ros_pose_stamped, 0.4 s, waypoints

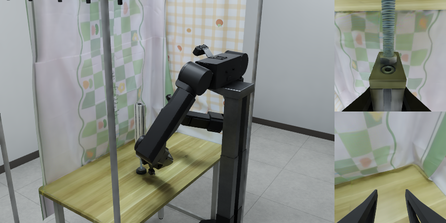R 407 -120 254, 88 -31 -35, -34 -94 -1, 43. L 350 168 136, 97 -25 0, 25 97 0, 30. Camera -742 1464 979, 54 -77 -34, -82 -58 0
right_pose: {position: {x: 0.4070, y: -0.1203, z: 0.2545}, orientation: {x: 0.808, y: -0.142, z: 0.564, w: 0.095}}
right_gripper: {position: 0.0432}
left_pose: {position: {x: 0.3504, y: 0.1681, z: 0.1357}, orientation: {x: 0.087, y: 0.701, z: -0.089, w: 0.702}}
left_gripper: {position: 0.0302}

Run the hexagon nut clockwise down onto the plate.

right_pose: {position: {x: 0.4068, y: -0.1203, z: 0.2543}, orientation: {x: 0.808, y: -0.142, z: 0.564, w: 0.095}}
right_gripper: {position: 0.0436}
left_pose: {position: {x: 0.3488, y: 0.1639, z: 0.1286}, orientation: {x: 0.092, y: 0.701, z: -0.091, w: 0.701}}
left_gripper: {position: 0.0000}
